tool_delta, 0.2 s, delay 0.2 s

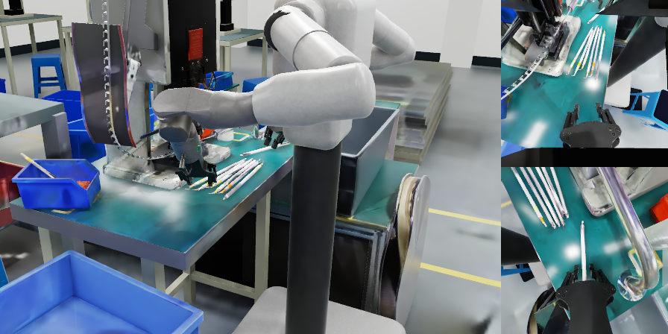R 74 543 1524, -41 85 -34, -64 0 76, 28. L -112 471 1057, 9 77 63, 99 -1 -13, 43. Camera 818, 1 38 93, 100 -1 0

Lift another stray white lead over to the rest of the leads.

R497500505500500500499 L500500500500500500501
